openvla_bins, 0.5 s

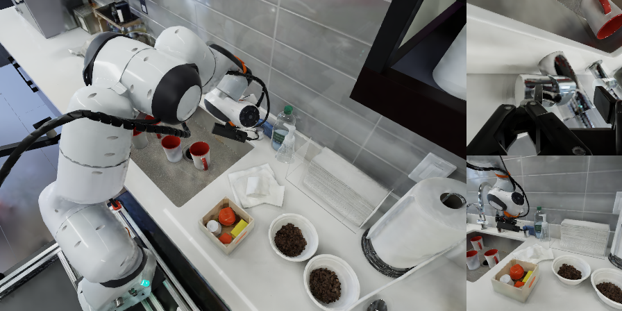R -37 -196 1134, -26 -22 94, -91 -27 -31, 59. Camera 1047, 0 -61 -79

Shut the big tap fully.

117 123 127 129 128 128 170
